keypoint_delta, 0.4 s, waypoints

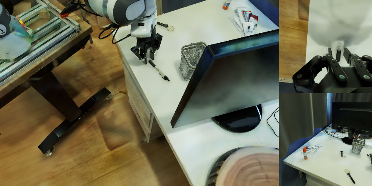R 40 602 465, 12 98 -16, 80 0 60, 35. Camera 626, 0 89 45, 100 -1 0

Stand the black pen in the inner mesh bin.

R507516501500498492506499498
